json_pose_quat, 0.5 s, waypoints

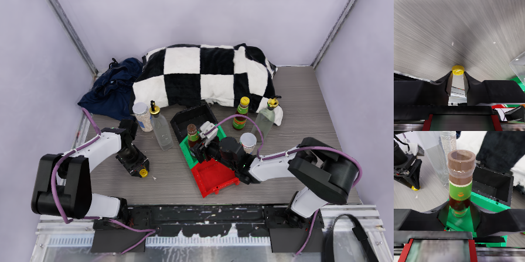R 260 34 92, 63 73 -27, 76 -65 0, 52. L 177 252 19, -1 -1 -100, 68 -73 1, 31. Camera -114 15 854, 49 2 -87, -1 -100 -3
{"right": {"position": [0.260, 0.034, 0.092], "rotation": [0.252, -0.723, -0.332, -0.550], "gripper": 0.052}, "left": {"position": [0.177, 0.252, 0.019], "rotation": [0.006, 0.931, 0.365, -0.006], "gripper": 0.031}}

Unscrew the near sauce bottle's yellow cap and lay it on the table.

{"right": {"position": [0.268, 0.031, 0.093], "rotation": [0.244, -0.720, -0.312, -0.570], "gripper": 0.029}, "left": {"gripper": 0.015}}
